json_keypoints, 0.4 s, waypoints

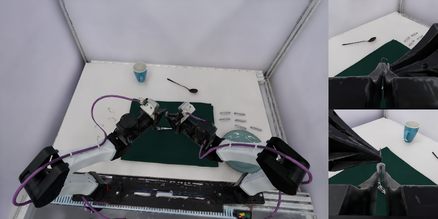R 286 6 188, 69 73 -2, 73 -69 0, 12. L 293 31 219, 73 -68 -3, -68 -73 0, 1. Camera -162 28 930, 55 0 -84, 1 -100 1
{"right": {"points": [203.6, -81.2, 190.6, 274.1, 17.2, 187.9, 297.6, -4.9, 187.9]}, "left": {"points": [204.6, 113.1, 222.6, 285.5, 23.9, 219.4, 299.6, 39.1, 219.4]}}

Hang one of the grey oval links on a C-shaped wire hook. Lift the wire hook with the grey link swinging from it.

{"right": {"points": [203.6, -81.6, 172.6, 276.7, 14.3, 169.6, 295.0, -2.9, 169.6]}, "left": {"points": [205.0, 113.1, 222.2, 286.1, 24.2, 218.9, 299.7, 38.8, 218.9]}}
